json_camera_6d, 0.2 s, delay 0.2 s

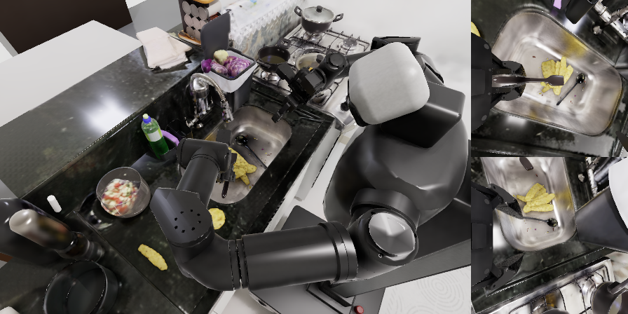R 202 -173 1054, -21 33 92, 76 -53 37, 92. L -33 86 946, 12 26 96, 98 13 -16, 16. Camera 822, -1 -58 -81
{"right": {"position": [0.202, -0.173, 1.054], "rotation": [-0.609, -0.781, 0.140, 0.764, -0.529, 0.369], "gripper": 0.092}, "left": {"position": [-0.033, 0.086, 0.946], "rotation": [0.171, -0.956, 0.238, 0.977, 0.134, -0.163], "gripper": 0.016}}

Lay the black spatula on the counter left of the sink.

{"right": {"position": [0.202, -0.173, 1.054], "rotation": [-0.609, -0.781, 0.139, 0.764, -0.529, 0.370], "gripper": 0.092}, "left": {"position": [-0.052, 0.080, 0.874], "rotation": [0.061, -0.970, 0.237, 0.997, 0.051, -0.049], "gripper": 0.000}}
